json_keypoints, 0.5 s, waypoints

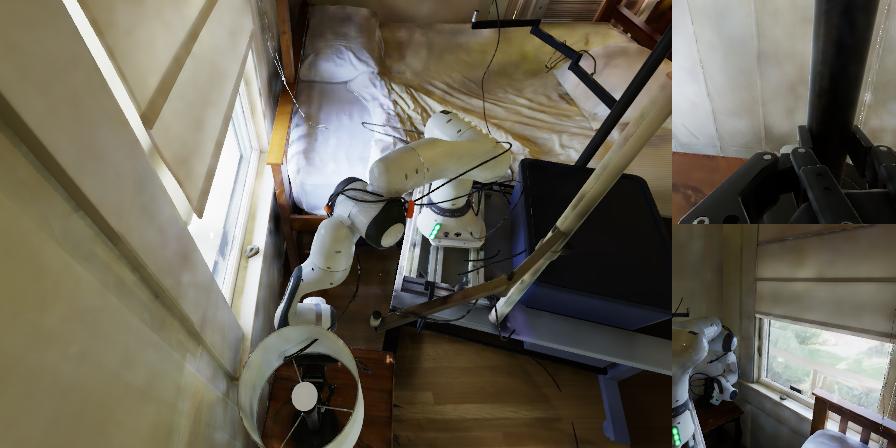R 246 642 -161, -28 92 -27, 96 29 0, 32. Camera 130 804 991, 17 -60 -78, -96 -27 0
{"arm": {"points": [279.0, 531.3, -127.7, 220.7, 634.3, -160.6, 270.3, 649.3, -160.7]}}

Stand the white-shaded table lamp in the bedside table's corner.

{"arm": {"points": [281.7, 536.4, -107.5, 238.3, 645.1, -136.0, 257.5, 650.8, -136.1]}}
